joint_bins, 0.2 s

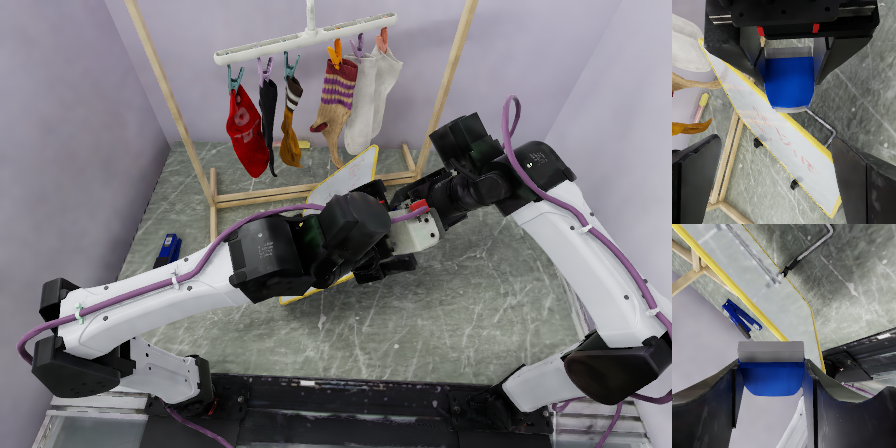R joints 35 88 104 -76 -4 91, 260 -65 301, 38 34 -86, -72 -48 -50, 43. L joints -70 80 90 -41 -28 22, 215 -13 336, 70 -54 -46, -71 -45 -54, 83. Camera -126 46 831, 57 0 -82, 4 -100 3

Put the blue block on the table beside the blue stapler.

128 128 129 127 128 128 0 131 131 127 133 132 130 243
